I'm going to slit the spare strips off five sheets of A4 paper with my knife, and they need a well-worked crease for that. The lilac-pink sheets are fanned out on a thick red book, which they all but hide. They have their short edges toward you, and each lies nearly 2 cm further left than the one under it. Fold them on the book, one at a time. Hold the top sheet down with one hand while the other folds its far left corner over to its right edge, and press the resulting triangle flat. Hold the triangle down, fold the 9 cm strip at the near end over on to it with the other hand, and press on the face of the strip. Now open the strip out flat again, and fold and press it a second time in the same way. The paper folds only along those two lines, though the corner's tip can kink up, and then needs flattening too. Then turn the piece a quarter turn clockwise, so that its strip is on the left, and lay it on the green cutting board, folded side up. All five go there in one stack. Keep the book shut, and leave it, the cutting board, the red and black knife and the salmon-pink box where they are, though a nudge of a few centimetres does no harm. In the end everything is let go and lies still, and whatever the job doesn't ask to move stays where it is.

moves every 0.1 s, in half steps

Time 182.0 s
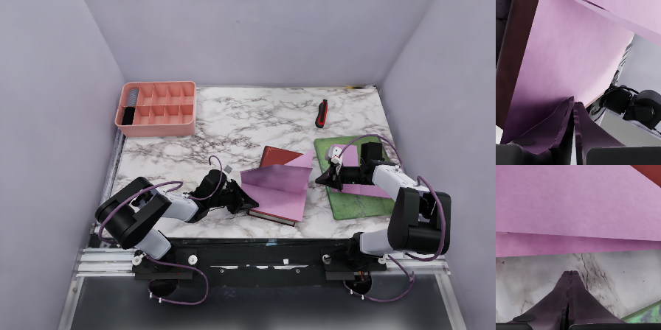C560 R558714361414544525528502596000 L508721342580551533545414523000

L474550495491492521500
L474550495491492521500
R490502503 L474550495491492521500
R477502507 L474550495491492521500
R469504510 L474550495491492521500
R466506514 L474550495491492521500
R468510514 L474550495491492521500
R468514514500506496500 L474550495491492521500
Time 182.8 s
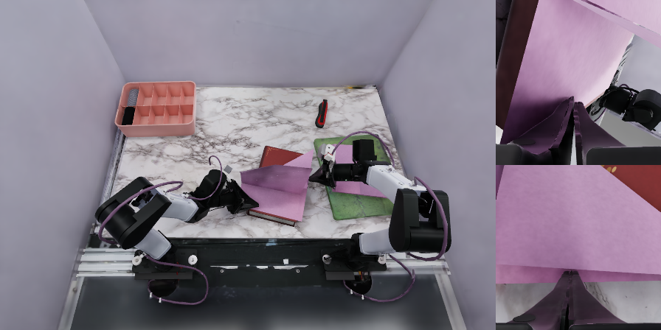C560 R551713363412543522525502597000 L508721342580551533545414523000

R472502519500506496500 L474550495491492521500
R475488527502508496500 L474550495491492521500
R480474536502508496500 L474550495491492521500
R483462544505508495500 L474550495491492521500
R481456556507506495500 L474550495491492521500
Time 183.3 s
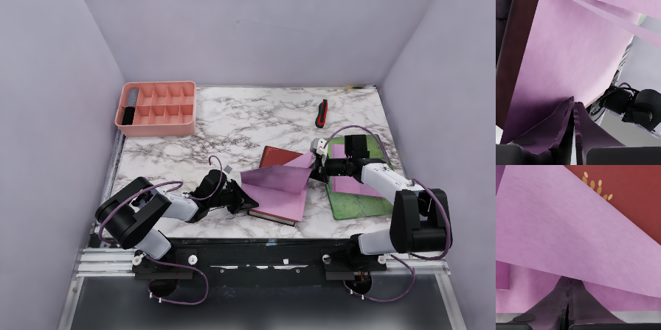C560 R546708367412543522525502597000 L508721342580551533545414523000

R479464558504506496500 L474550495491492521500
R478480554498506496500 L474550495491492521500
R476494554495508495500 L474550495491492521500
R473498557496508496500 L474550495491492521500
R471500561498508496500 L474550495491492521500
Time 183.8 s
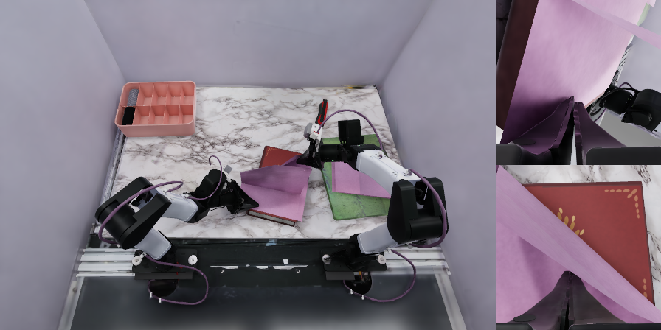C560 R541703375412543522525503597000 L508721342580551533545414523000

R468506563502506496500 L474550495491492521500
R466512565504506496500 L474550495491492521500
R464520564504508496500 L474550495491492521500
R464524564506508497500 L474550495491492521500
R451532557509510491500 L474550495491492521500
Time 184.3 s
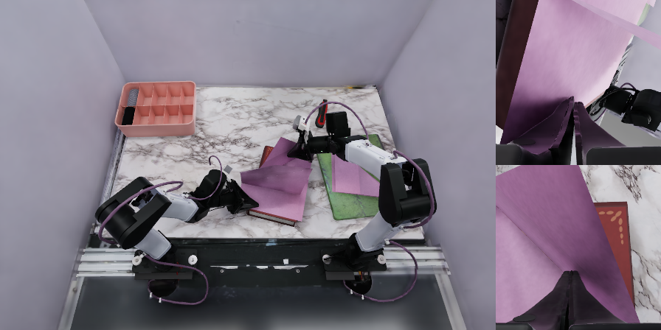C560 R534706383413544520525505597000 L508721342580551533545414523000

R438540549512512485500 L474550495491492521500
R431542540514514482500 L474550495491492521500
R445534538516516486500 L474550495491492521500
R473534541511518489500 L474550495491492521500
R495534544507516491500 L474550495491492521500
